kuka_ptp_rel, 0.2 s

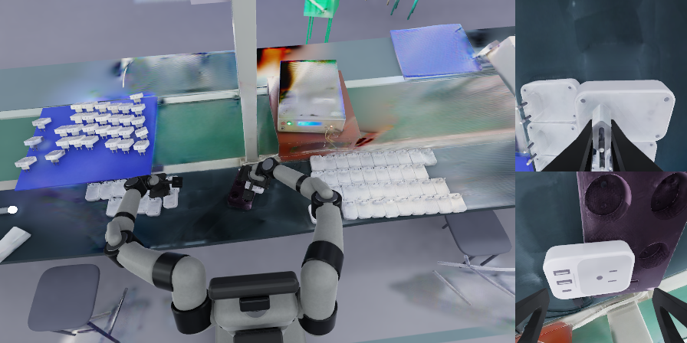R joints -65 15 -75 -61 -38 -20 -51, 550 -21 96, 26 7 -96, 35 92 16, 90. L joints -49 49 -48 -62 -8 -8 -63, 529 355 93, 14 -20 -97, -99 2 -14, 14. Camera -138 -11 1255, 54 -2 -84, -7 -100 -2

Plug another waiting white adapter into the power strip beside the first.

R: PTP_REL {A1 2.21, A2 1.72, A3 8.70, A4 6.01, A5 5.58, A6 -13.94, A7 2.85}
R: GRIP(89.8)
L: PTP_REL {A1 2.23, A2 8.02, A3 -1.25, A4 -9.49, A5 10.84, A6 -6.51, A7 8.17}
L: GRIP(0.0)
